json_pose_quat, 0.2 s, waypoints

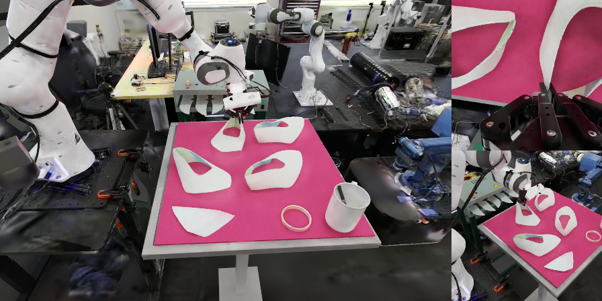R 625 227 64, 15 15 -98, -98 -6 -16, 7. Camera 531 -680 632, 2 78 -63, 100 -4 0
{"arm": {"position": [0.625, 0.227, 0.064], "rotation": [0.106, -0.730, 0.676, -0.004], "gripper": 0.007}}

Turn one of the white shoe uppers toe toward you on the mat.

{"arm": {"position": [0.623, 0.226, 0.101], "rotation": [0.106, -0.730, 0.675, -0.003], "gripper": 0.000}}
